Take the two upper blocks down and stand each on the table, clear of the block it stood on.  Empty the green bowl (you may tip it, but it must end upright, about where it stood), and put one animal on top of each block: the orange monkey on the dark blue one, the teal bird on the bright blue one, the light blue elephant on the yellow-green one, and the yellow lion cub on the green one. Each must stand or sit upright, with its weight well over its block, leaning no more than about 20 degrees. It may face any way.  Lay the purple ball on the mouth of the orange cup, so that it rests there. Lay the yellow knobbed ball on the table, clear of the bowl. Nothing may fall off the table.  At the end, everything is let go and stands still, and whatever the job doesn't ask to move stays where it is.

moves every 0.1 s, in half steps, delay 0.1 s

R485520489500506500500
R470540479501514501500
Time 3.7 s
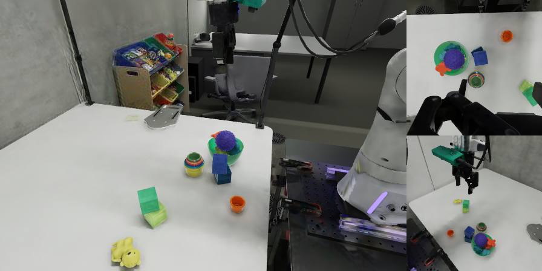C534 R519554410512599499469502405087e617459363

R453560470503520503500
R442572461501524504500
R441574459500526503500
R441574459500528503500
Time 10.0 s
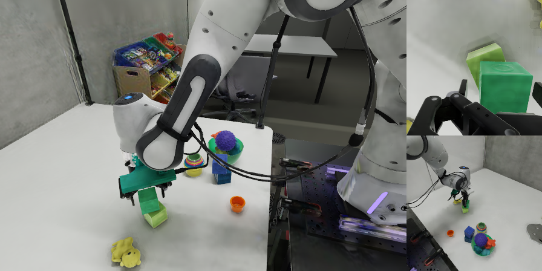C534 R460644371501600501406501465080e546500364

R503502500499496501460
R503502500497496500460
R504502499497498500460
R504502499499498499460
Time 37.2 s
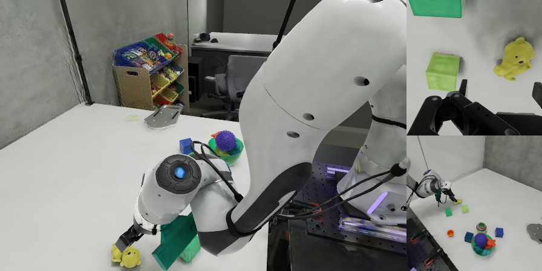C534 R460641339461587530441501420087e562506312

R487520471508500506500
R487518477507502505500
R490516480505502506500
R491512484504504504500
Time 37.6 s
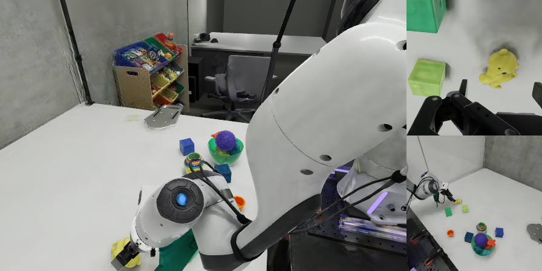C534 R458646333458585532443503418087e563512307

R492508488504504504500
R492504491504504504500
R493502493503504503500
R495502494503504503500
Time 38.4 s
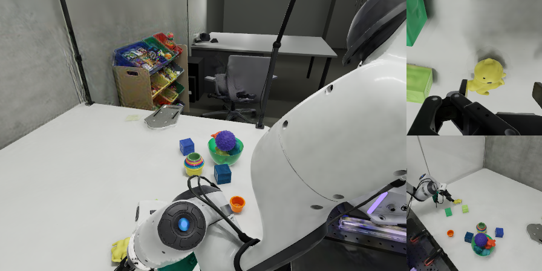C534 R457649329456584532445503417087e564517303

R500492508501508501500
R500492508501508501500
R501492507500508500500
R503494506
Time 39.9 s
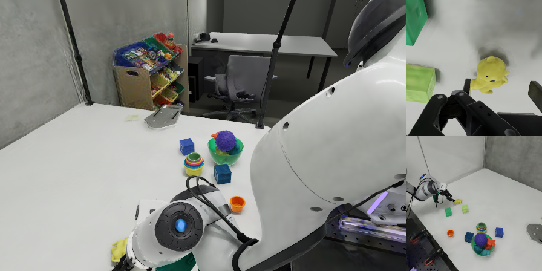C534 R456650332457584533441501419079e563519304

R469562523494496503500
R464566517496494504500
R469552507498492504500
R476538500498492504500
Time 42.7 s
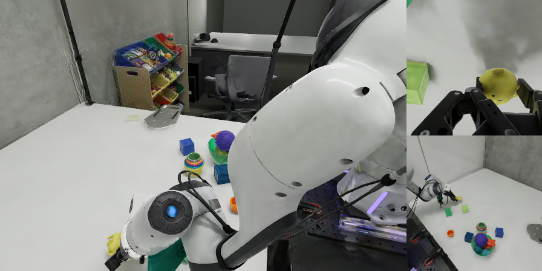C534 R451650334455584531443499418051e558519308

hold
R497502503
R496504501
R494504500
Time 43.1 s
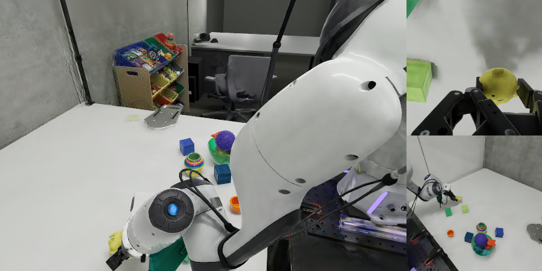C534 R451649335455584531443499418051e558518309

R496504498
R496504498
R496504498
R496504498
R496504498
R508496500491506490490
R522490504481512479490
R535480503472516469490
R540464502465518465490
R541452500461518463490
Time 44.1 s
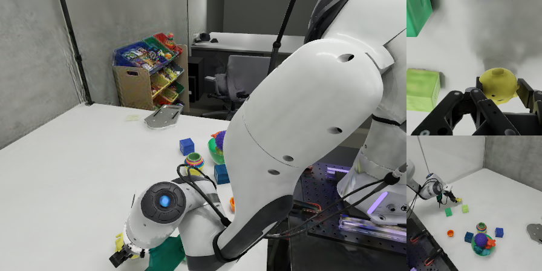C534 R456651337467591527436500423051e555512317

R547448498458518463490
R553450495456516464490
R560456494455516468490
R564460493452514471490
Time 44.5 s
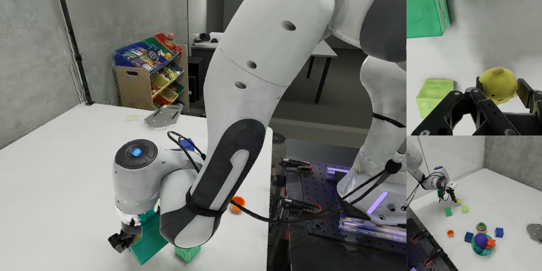C534 R460645339486599510429498429051e551500335

R567462493452514474490
R568462494449512477490
R567462496447510481490
R565462494447508486490
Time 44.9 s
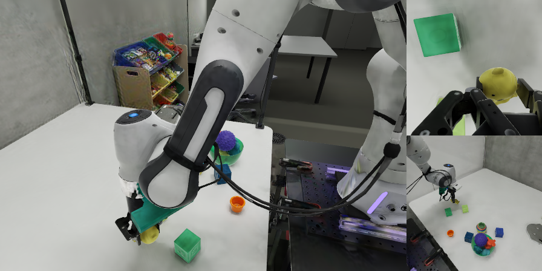C534 R468641339499599487424490435051e551494352

R564462496447508489490
R564462496447508492490
R561460496445508493490
R560460497445508496490
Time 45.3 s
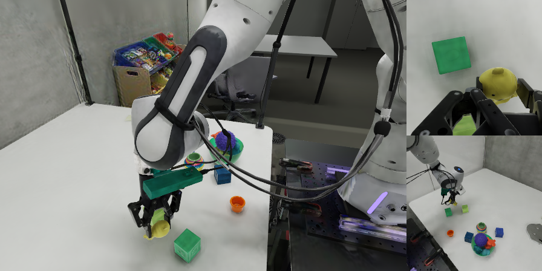C534 R476636340503590457421476443051e553490369

R557460497445508496490
R555460498445508496490
R554462497448508496490
R550462495448508496490
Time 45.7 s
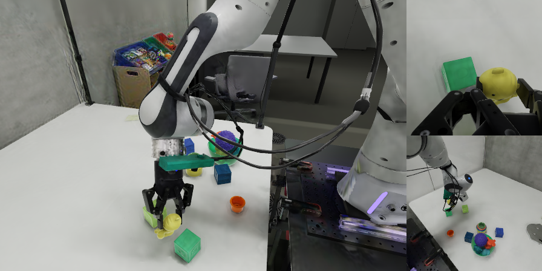C534 R483632341504578437420465452051e556490381

R548466494446510498490
R546474493445510496490
R544484495445510496490
R527506494459510497490
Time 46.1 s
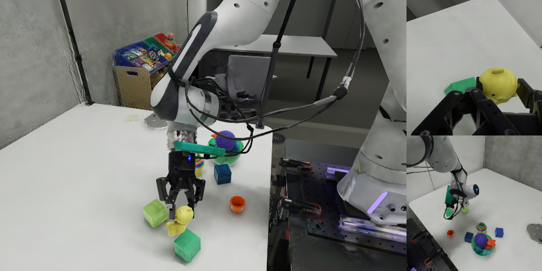C534 R492626343504557418418455465051e559492392

R510522491473510497490
R496528484485508498490
R488524481489506500490
R485520484492506500490
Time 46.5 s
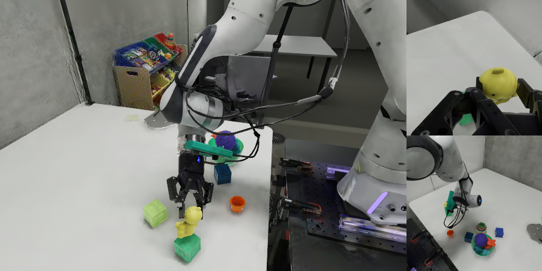C534 R495630342503551414417453469051e558496397

R485520489493506498490
R485522492493506498490
R486522494493506498490
R487520495493506498490
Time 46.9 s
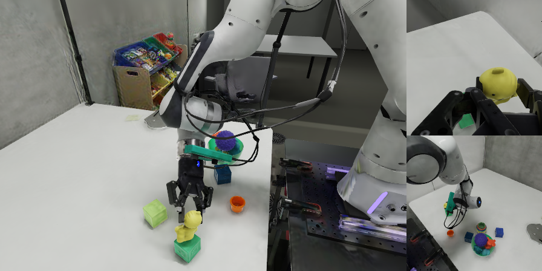C534 R494632342503549413417452470051e557499398

R490516495496506498490
R490510498496506498490
R490506498496506498490
R490506498496506498490
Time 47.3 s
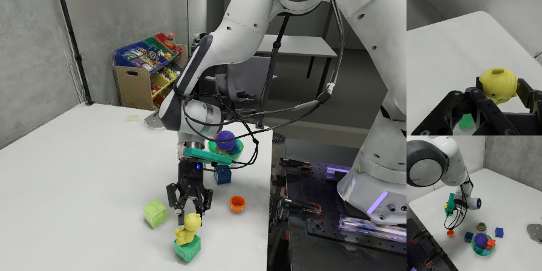C534 R494633341503549413417452471051e556500398

R490506498496506498490
R493506498496506498490
R494504500
hold
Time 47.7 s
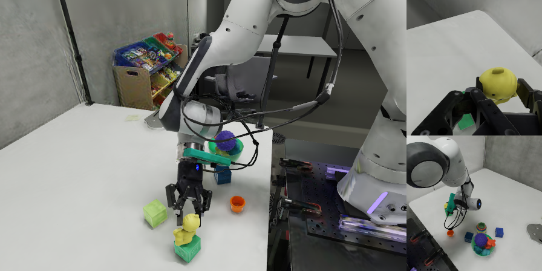C534 R493634341501547412416452473051e556501399

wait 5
R501502499
R500508500
R500512500
R499516499
R499514499
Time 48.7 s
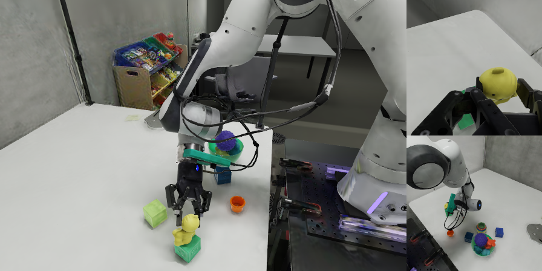C534 R493635341501546411416452474051e556502399

R497512500
R497510500
R497508500
R499506501503498500536
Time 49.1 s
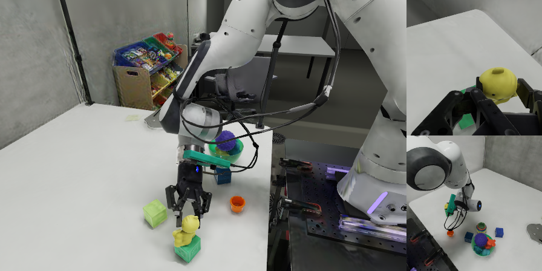C534 R493635341500546411416452475051e555503399

R500506500503498500536
R500506500503498500536
R500506500503498500529
R501506499503498500520
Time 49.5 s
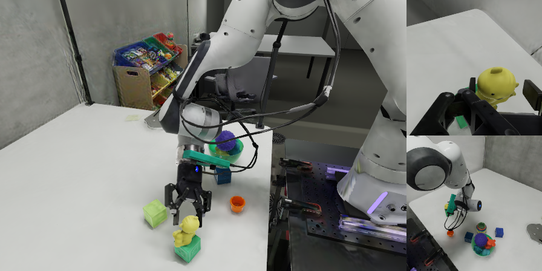C534 R493636341500546411416452474076e555503399

R501504501503498500512
R501494516
R500486530
R508474556506502497500
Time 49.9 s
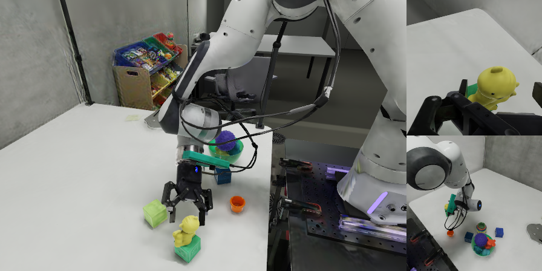C534 R492636342501547412417452473087e555503399

R515464576510506496500
R521456579512506495500
R533454586517510489500
R544458587525514485500
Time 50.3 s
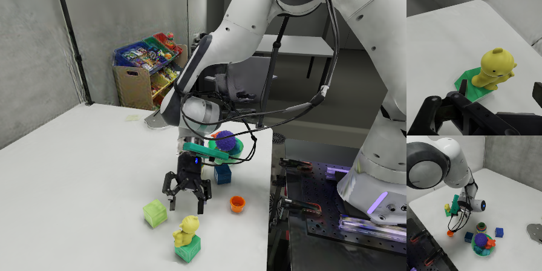C534 R492634355497553415416453473087e558498399

R553462587528516483500
R556466587533518483500
R559470587533520483500
R559472587535520482500
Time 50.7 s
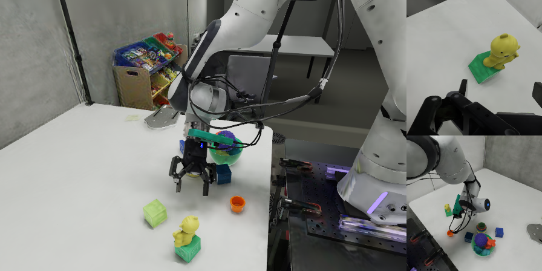C534 R495632368494563423412460474087e563491397

R559474587535522482500
R559474587536522483500
R557474586536522483500
R557474586536520483500
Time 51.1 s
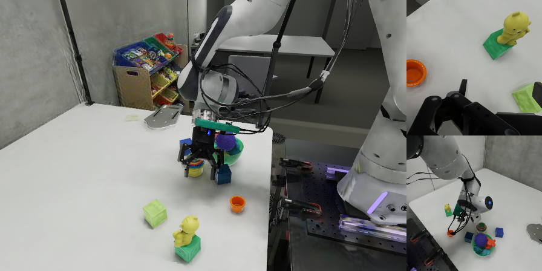C534 R501630382491575435407470478087e568484394

R556474584535520484500
R554476583535522484500
R554476583535522484500
R554478583535522484500
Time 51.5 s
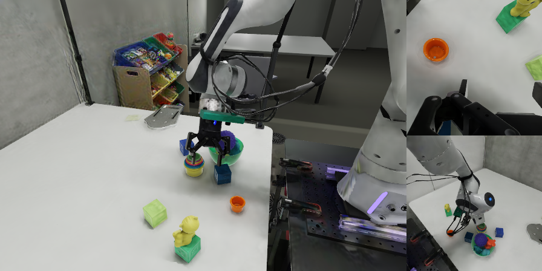C534 R506629397491586449404479481087e572479391

R554476583533522486500
R553476582533524486500
R553476582533524486500
R552478580533524486500
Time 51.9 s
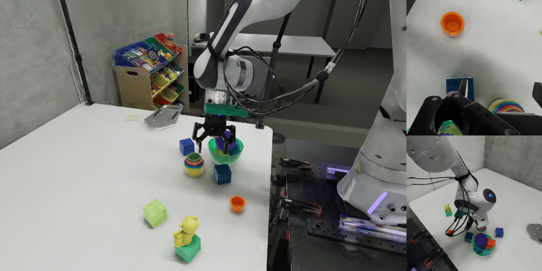C534 R511627412492593465402487488087e575476388

R552478580532522487500
R550478579532522487500
R549480574530522489500
R539482551523518492500
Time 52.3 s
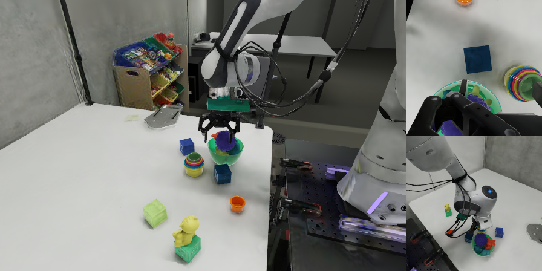C534 R517626426496598482400495495087e577474386

R534484540519516494500
R531484531516516494500
R530486530516514494500
R529486525513512496500
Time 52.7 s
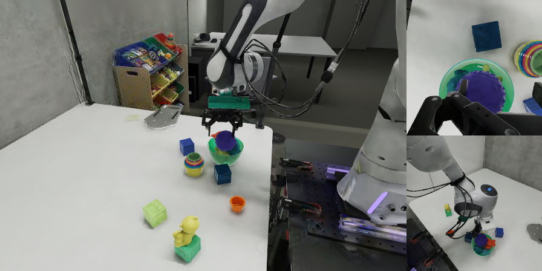C534 R520625434498600491400498500087e577474385

R525486518511512498500
R523488514509510498500
R522488509509510498500
R521488508509508498500
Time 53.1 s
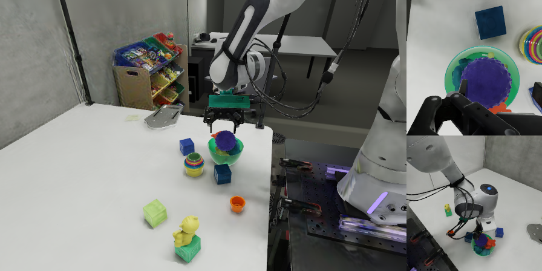C534 R521624438500600496400500503087e577473385

R521490508507508499500
R521490505507508499500
R520492501506508500500
R517492495503506500500
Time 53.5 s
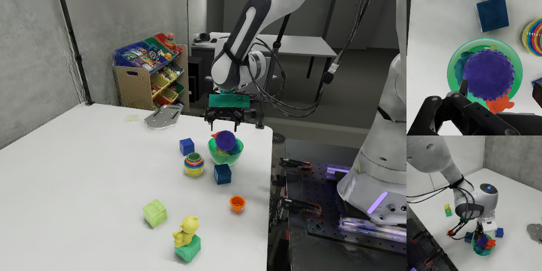C534 R522624441500600499400500505087e577473384

R516492491
R513492491
R513492491
R513492491
R513492491
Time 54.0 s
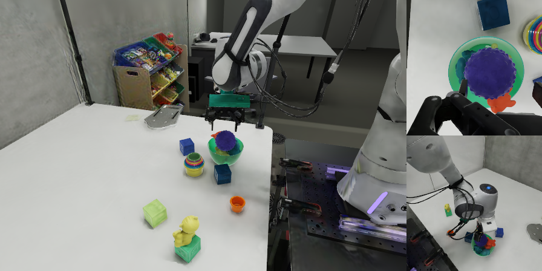C534 R523623440501600499400501506087e578473384

R510492493
R507494496
R503498500
R501500501
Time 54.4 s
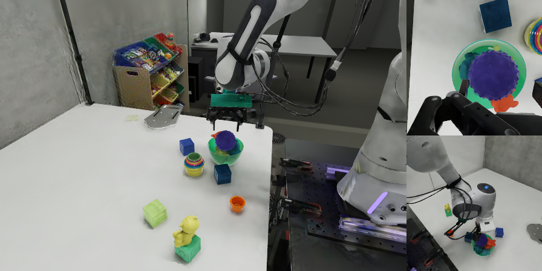C534 R524622439500600499400500507087e579472384

hold
R500504503
R499504501
R499504501
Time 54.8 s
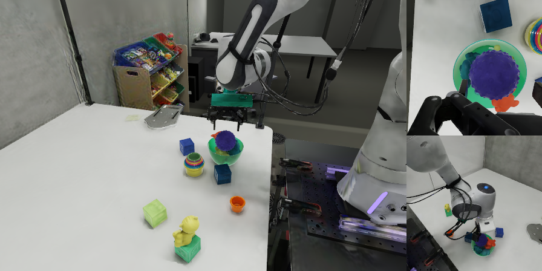C534 R524622439500600499400500507087e579472383

R497504500
R497504500
R497502500
R497502500
R497502503
R497502503
R497502503
R498520504
R500538506
R501550507
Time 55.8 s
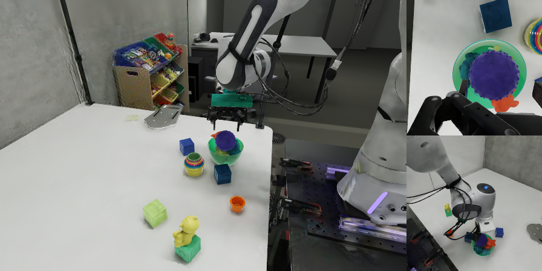C534 R524623439500600500400500507087e578473384

R500556506
R497552506
R493536504
R491528505
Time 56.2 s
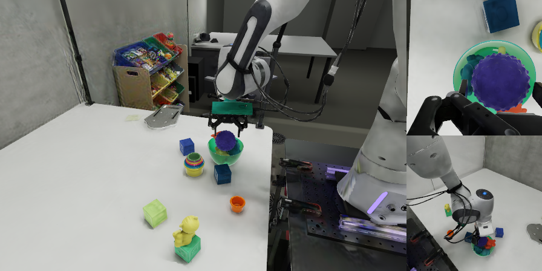C534 R525631439501600500400501508087e575476387

R491522505
R491522505
R493522507
R493524507
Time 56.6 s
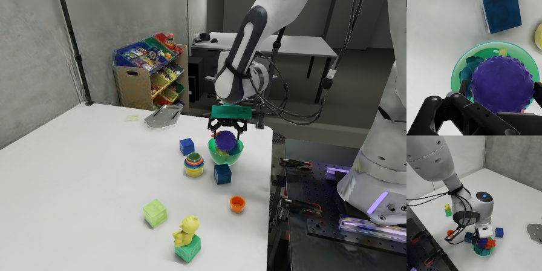C534 R525633439501600500400501508087e573478388

R494526505
R494520505
R496516504
R494510505
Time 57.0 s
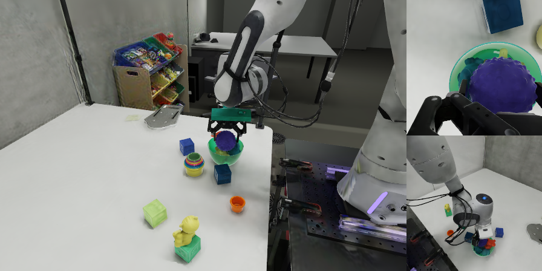C534 R525636439501600500400501508087e571479389

R494506505
R496504504
R496504504
R496504504
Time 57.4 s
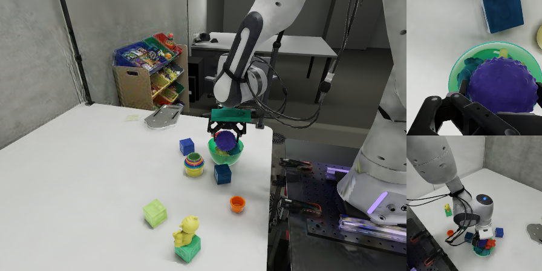C534 R525636440500600500400500508087e571479389

R497502503
hold
hold
hold
